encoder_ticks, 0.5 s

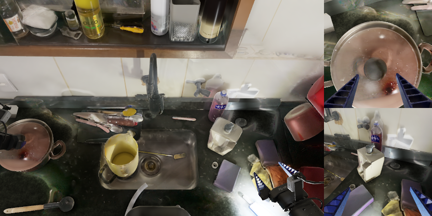R joints 66 -69 -47 -120 7 -27 -7, 338 -420 191, 89 36 -28, 38 -93 0, 103. L joints -54 93 -43 -64 107 70 118, 462 519 146, 43 -12 -89, -27 -96 0, 67. Camera 36 -18 1160, 49 -2 -87, 0 -100 2
2793,1264,1512,680,2131,1735,1965,103,1429,3105,1564,1320,3269,2840,3385,67

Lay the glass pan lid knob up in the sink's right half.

2793,1264,1512,680,2131,1735,1965,103,1429,3060,1553,1355,3249,2815,3393,25
